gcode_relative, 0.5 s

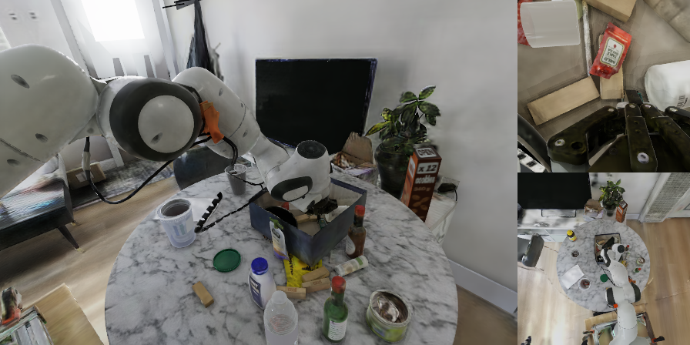R 791 -115 35, 39 10 -92, 50 -86 12, 0. Camera 158 -406 587, 66 58 -47, 62 -78 -8

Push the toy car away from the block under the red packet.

G91 G1 X1.0 Y-11.3 Z-0.8 A0.0 B-0.3 C-1.5 S0.0
